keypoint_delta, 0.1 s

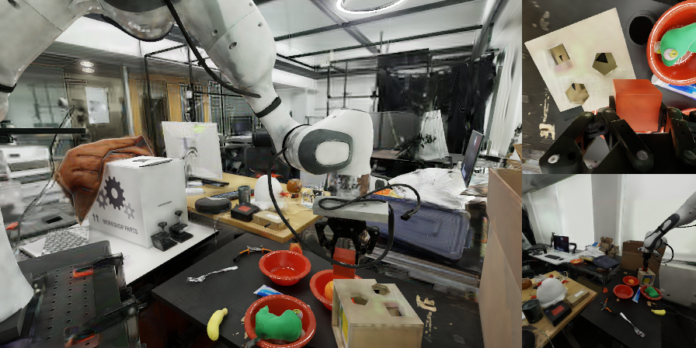R 191 333 535, 1 100 0, -93 1 37, 49. Camera 536, 0 22 98, 100 2 0

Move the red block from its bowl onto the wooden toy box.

R536507469461501515535500485
